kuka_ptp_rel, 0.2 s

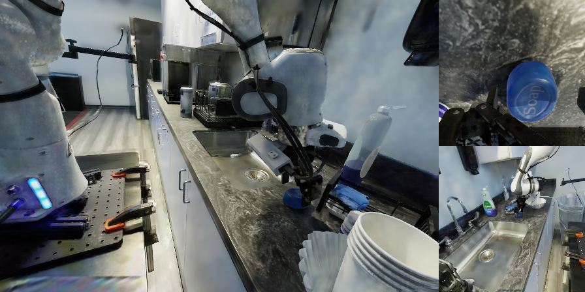R joints -11 27 -8 -126 28 168 -35, 569 -221 25, 27 -3 -96, 19 98 2, 87. Camera 194 -470 308, 43 81 -40, 90 -42 11

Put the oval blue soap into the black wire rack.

PTP_REL {A1 0.10, A2 0.01, A3 -0.07, A4 0.04, A5 0.10, A6 0.03, A7 -0.07}
GRIP(87.6)
